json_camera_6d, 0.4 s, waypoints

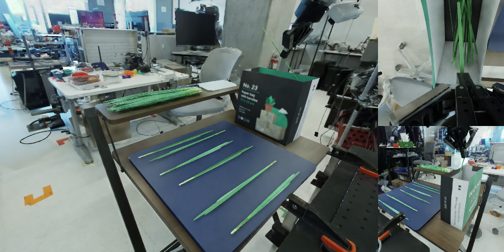R 324 -243 634, -14 62 77, -79 40 -47, 5. Camera 361, 4 -89 -46
{"arm": {"position": [0.324, -0.243, 0.634], "rotation": [0.594, 0.676, -0.437, -0.792, 0.395, -0.465], "gripper": 0.005}}

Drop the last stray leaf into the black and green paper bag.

{"arm": {"position": [0.328, -0.222, 0.645], "rotation": [0.529, 0.716, -0.455, -0.833, 0.336, -0.439], "gripper": 0.000}}
